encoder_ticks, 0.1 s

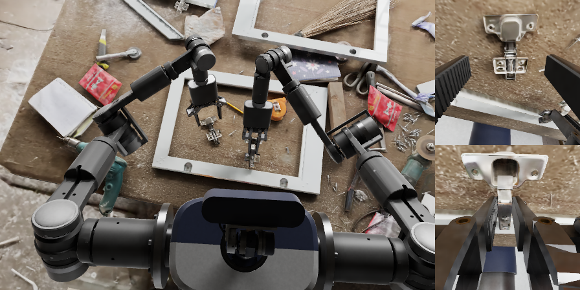R joints -37 102 54 -50 42 123 44, 363 -51 51, -50 0 -87, -2 -100 1, 16. L joints -141 -94 148 -71 -61 105 -85, 456 108 58, -32 -13 -94, 39 -92 -1, 73. Camera -41 46 1296, 31 2 -95, 6 -100 0
1622,3204,2666,1480,2528,3448,2552,16,446,980,3729,1243,1358,3247,1082,73

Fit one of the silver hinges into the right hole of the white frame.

1631,3201,2673,1452,2538,3470,2568,0,446,978,3730,1242,1358,3248,1082,75
